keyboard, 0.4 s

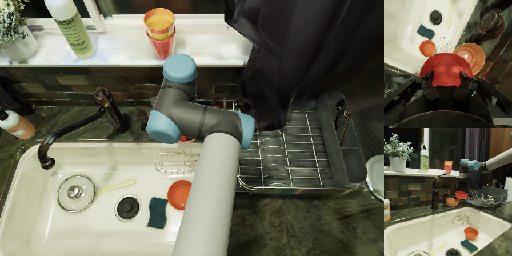R -29 716 365, 0 100 0, -42 0 91, 70. Camera 823, 0 89 45, 100 1 0

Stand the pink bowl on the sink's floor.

> a5 f44 s93 z15
